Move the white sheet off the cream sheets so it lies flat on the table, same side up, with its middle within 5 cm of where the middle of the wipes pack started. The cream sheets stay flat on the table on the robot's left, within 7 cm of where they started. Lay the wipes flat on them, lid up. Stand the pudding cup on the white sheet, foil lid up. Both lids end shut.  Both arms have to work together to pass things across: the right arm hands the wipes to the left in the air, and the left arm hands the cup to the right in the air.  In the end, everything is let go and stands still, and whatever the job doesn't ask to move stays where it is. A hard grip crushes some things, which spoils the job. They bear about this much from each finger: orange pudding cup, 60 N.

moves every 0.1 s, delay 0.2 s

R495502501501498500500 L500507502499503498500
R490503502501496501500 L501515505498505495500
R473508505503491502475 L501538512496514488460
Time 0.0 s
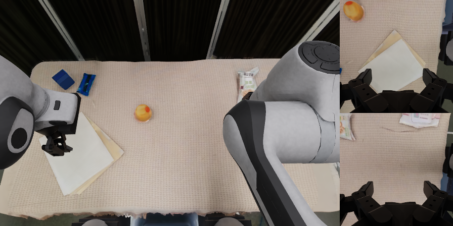C568 R555642295501600499503499400085e557556178 L430642290502600497503497400085e432556174

R457514508505485503475 L503561518494521481460
R434523512507477504478 L505582523491527476460
R418530513508471505487 L505595526489530474460
R410534514508468505500 L505603530488533472460
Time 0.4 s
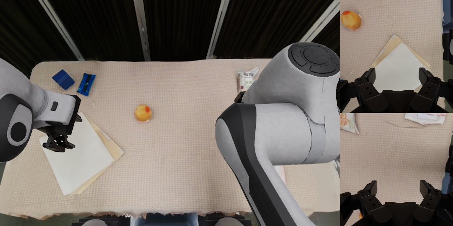C568 R548642297499600503511503401068e558555179 L430650293512599495489496401068e430553182

R410535514508468505500 L503606535487535472467
R412535515508468505500 L500603537488533475476
R414535516507468506500 L498602538489531478485
R411536517507467506500 L499594530490525483494
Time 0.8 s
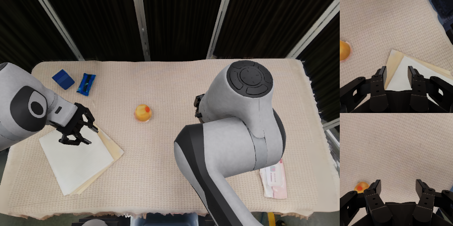C568 R522650300493599511540513409059e561553185 L432675298537591479457497410032e426550214

R408537518508467506500 L500584523492519486500
R415533519507470505500 L501561516494512490500
R423531518506473504500 L502540511496506493500
R442524516504479503500 L502519507498503494500
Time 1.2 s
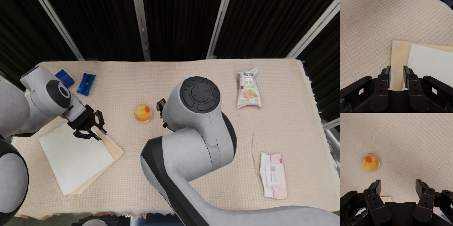C568 R497658303483597517566524428059e559549199 L431702305543583463436498423022e430560250

R457519514503485503500 L502506505499501495500
R474512510501491502500 L502499503499500496500
R485508507501495501500 L503498501499500496500
R491505504500497501500 L503499500499500496500
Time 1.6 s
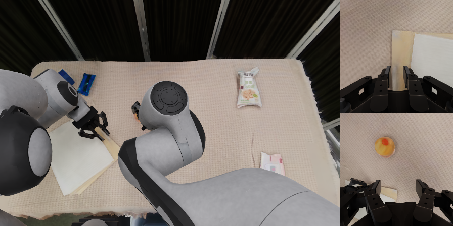C568 R481664306477596517578529444059e553548212 L431710307543581460433499426022e431566260

R493503503 L504499499499500496500
R494503502 L503500499499500497500
R494504501
R495504501
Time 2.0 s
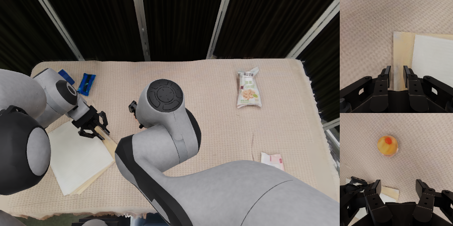C568 R479665307477596517579529446059e551548215 L431709307544580460433500426022e431566260

R496503501 L500502501
R498502501
hold
hold
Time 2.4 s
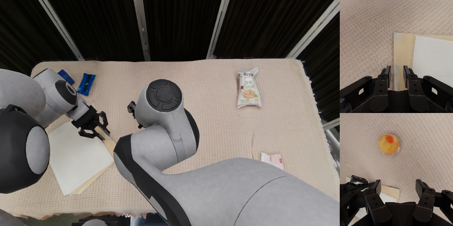C568 R478666308476596516580529447059e551548216 L432709307546579459433500426022e430567261

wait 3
L500501499
L500503499
L501507499
L501512500
L501515500500499500500
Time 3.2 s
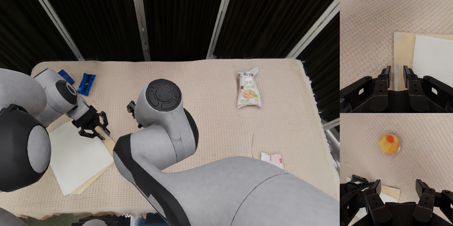C568 R477666308476596516580529447059e550548216 L432710307546579459433500426022e430567261

L500516501
L499514502
L498511503
L498508504
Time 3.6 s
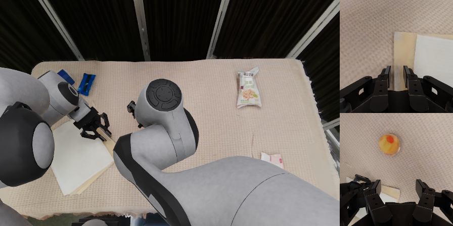C568 R477666308476596516579529447059e551548216 L432712306547578458433500425022e430569263

L498506504
R498500498501498501500 L498505504502500502500
R496501497501497501500 L497504504502500502500
R484508493501491504500 L497504503502499502478
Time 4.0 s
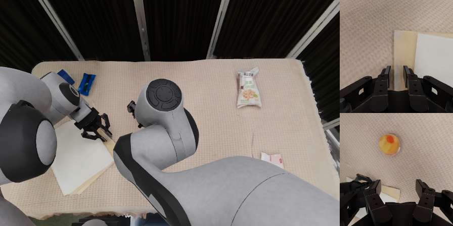C568 R477666308475596516580529447059e551548216 L433714306547578458433500425022e430570264

R473514489501485506500 L497504503502499502478
R456525482501475510500 L496503505502497502481
R447532480502470511500 L495503505501496502490
R456530486502476508500 L495503504501496502491
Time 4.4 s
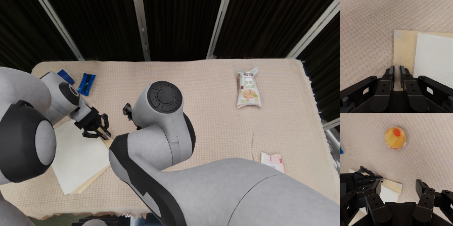C568 R472666305469594514583534455059e550549217 L433714307547578459434501425009e430570264

R451531488502474509500 L491502509501490502491
R463524496502480506500 L491502508500491502491
R452526493502475509500 L487501514500486502491
R441530488502470512500 L482501519499480503491
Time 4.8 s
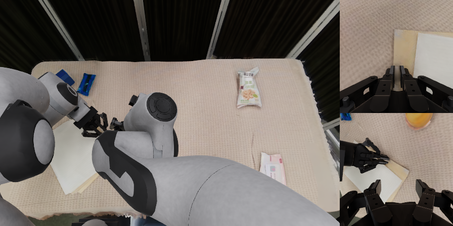C568 R460674298456590505587544478059e543550224 L432714308549578462437502422009e429570264

R429535481501464515500 L477501525499473503491
R420539481501464514500 L471501525499470502491
R416541484500467513500 L467501524498468502491
R411540492499475510500 L465502521498467501491
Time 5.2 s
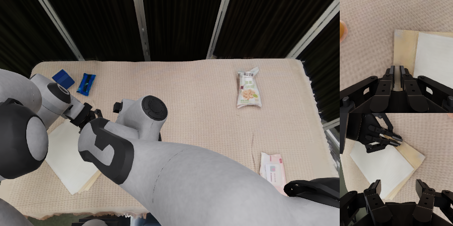C568 R448679294448585496585553502059e536553230 L428714313554579471450502413009e427570264

R408539499499483508500 L464502520497467501491
R405538504498490506500 L463502516497467501491
R404538507498495504500 L462502514497468502491
R410539509499497502500 L463502510497470502491
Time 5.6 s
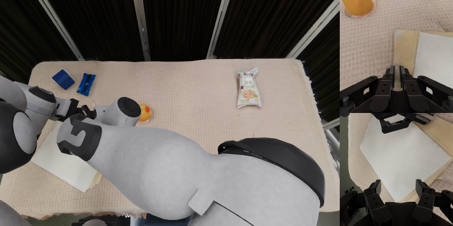C568 R423690288442580481575561526059e521564243 L417714321562578493485503401009e421571264

R415540510 L465502506497472501491
R430539510 L473503501497478501491
R442538510 L480503498498483501491
R461532510498503500500 L489503496497490502491
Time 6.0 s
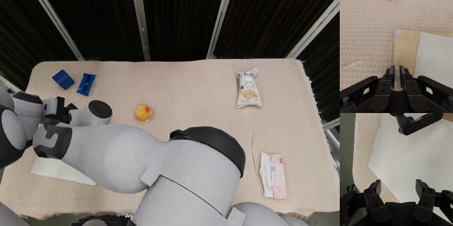C568 R399699287442578478572563530059e507577250 L406714325561578511514502401009e417571264

R475525510499503500500 L495503494497494502491
R485518510 L497503493497496502491
R490513509 L498502493498497502491
R492510506 L498502493498498502491
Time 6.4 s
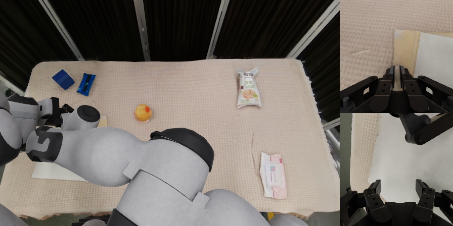C568 R389708287441578477572563530059e499588253 L403714326561578516524502403009e416571263

R493510505 L498502493498498502491
R493510504 L498502493498498502491
R493509504 L498502493
R494509503 L499502493
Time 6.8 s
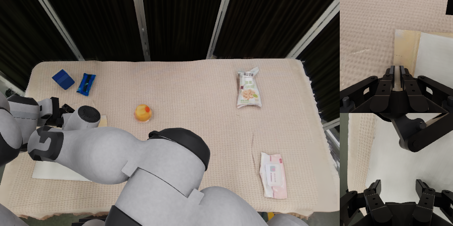C568 R389710288441578478572563529059e498590253 L403714326560578517525501403009e416571263

R494509504 L499502493
R494508504 L499502493
R495508504 L500502494
R495508504 L500502494
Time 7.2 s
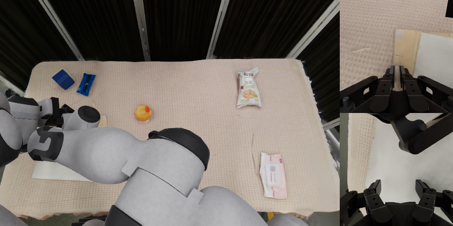C568 R388711288441578478572563529059e498590253 L402714326559579517527501404009e416571263

R496508504 L500502494
R497506503 L501502495
R498503503 L501502495
R500499503 L501502495
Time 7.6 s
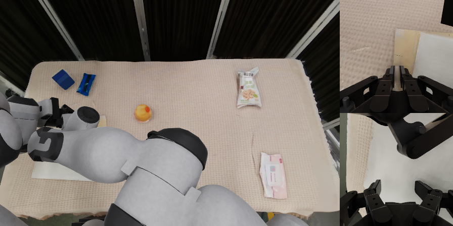C568 R387712289441578478572563529059e497592254 L402714326559579518527501404009e416570263

R501497502 L501502496
R501496500 L501502496
R501497498 L502502496
R501498497 L502502496
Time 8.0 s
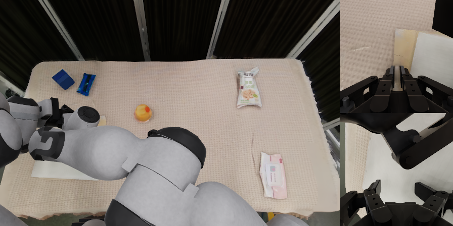C568 R387713290441578479573563528059e497594255 L402714325559579518527501404009e416570263

R502498497 L502502496
R502498497 L502502496
R502498497 L502502496
R502498497 L502502496
R502498497 L502502497
R502498498 L502502497
R502498498 L502502497
R502499498 L502501497
R502500498 L502501497
R502501498 L502502497
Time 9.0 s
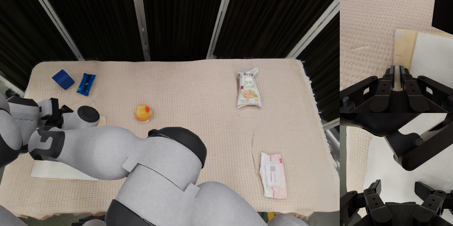C568 R386713290441578479572563528059e497593255 L402714325559579517527501404009e416570263

R502501498 L502502498
R501502498 L502502498
R501502498 L502502498
R501502499 L502501498
R501502499 L502501498
L502501498
L502501498
L502501498
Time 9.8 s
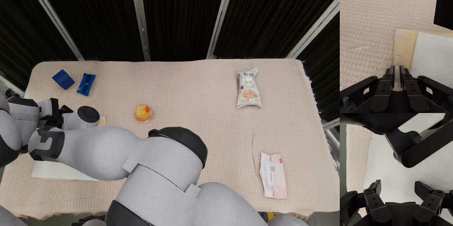C568 R387713289441578478573563528059e498592255 L402714325558579517527501404009e416570262

L502501498
L502501498
R501499500 L502501498
R503498500 L502501498
R511497498 L502501498
R519495497 L502501498
R534494495 L502501498
R545493494 L502501498
R555493493 L502501498
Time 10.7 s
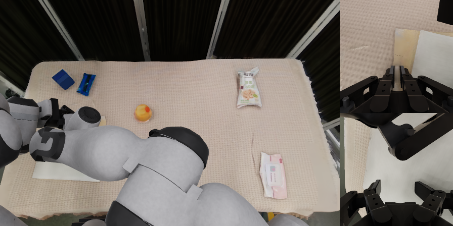C568 R389713288442578478573562527059e499591255 L402714325558579517528501404009e416570262

R561494493 L502501498
R562495492 L502501498
R561495491 L502501498
R555496492 L502501498
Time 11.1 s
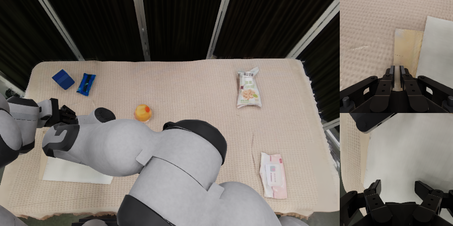C568 R401712287441578477573563526059e504585256 L402714325558579517528501404009e416570262

R550496492503499500500 L502501498
R537493494503499500500 L502501498
R526489496503499501500 L502501498
R507485498503499501500 L502502499
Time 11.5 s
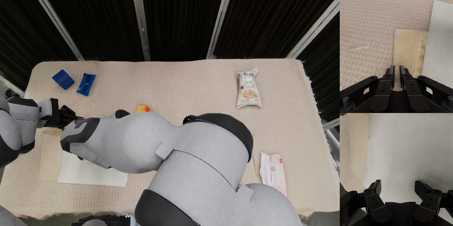C568 R418712284442578476573563525059e513577257 L402714325558579517528501404009e416570262

R492482499 L502502499
R467482501 L502501499
R446481504 L502501499
R431487506 L502501499
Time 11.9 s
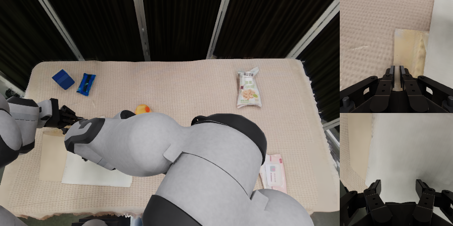C568 R422710283442578477574562526059e516574256 L402714325558579517528501404009e416570262

R423496508 L502501499
R435508511 L502501499
R448516514 L502501499
R466519516502502501500 L502501499
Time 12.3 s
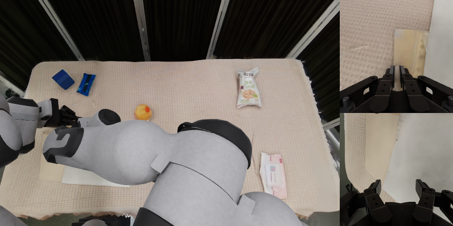C568 R406704281443578476573562528059e511576253 L402714325558579517528501404009e416570262

R478518517502502502500 L502501499
R485514516502502502500 L502501499
R487511514502502502500 L502501499
R488508513502501502500 L502501499
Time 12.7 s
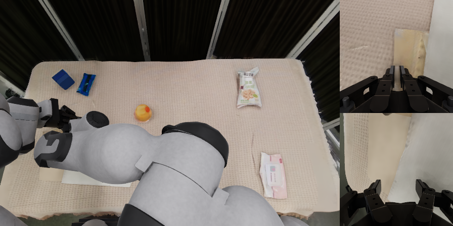C568 R398709281443578475573562527059e505582254 L402714325558579517528501404009e416570262

R488507512503501502500 L502501499
R489507512503501502500 L502501499
R489508512503501502500 L502501499
R489508512503501502500 L502501499
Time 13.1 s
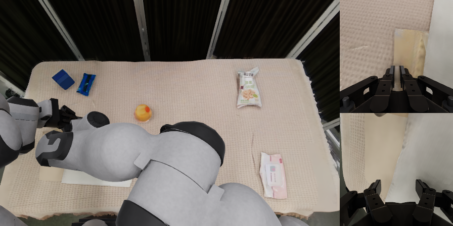C568 R398711281443578475574562527059e504584255 L402714325558579517527501404009e416570262

R489507512503501502500 L502501499
R489506512503501502500 L502501499
R490505512503501502500 L502501499
R491504510503500502500 L502501499
R493503506502500502500 L502501499
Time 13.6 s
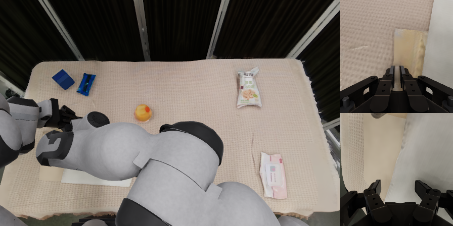C568 R397712282443578476574562526059e503585256 L402714325558579517527501404009e416570262

R496502503 L502501499
L502501499
R500498500 L502501499
R501497499 L502501499
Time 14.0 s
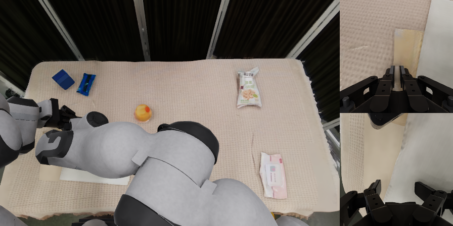C568 R395713284442578478573562527059e502588257 L402714325558579517527501404009e416570262

R501496499 L502501499
R501497499 L502501499
R502497499 L502501499
R502498498 L502501499
